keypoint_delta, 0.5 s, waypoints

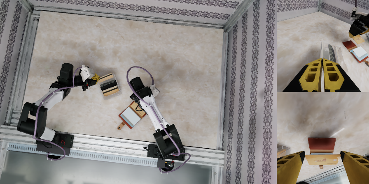R 21 1378 185, 1 100 -3, 73 -2 -68, 84. L -222 1357 320, 86 46 23, 36 -21 -91, 1. Camera 1451, 0 98 18, 100 0 0

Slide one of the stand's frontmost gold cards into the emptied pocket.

R500500500503500497497500503 L500504499498502504502500495
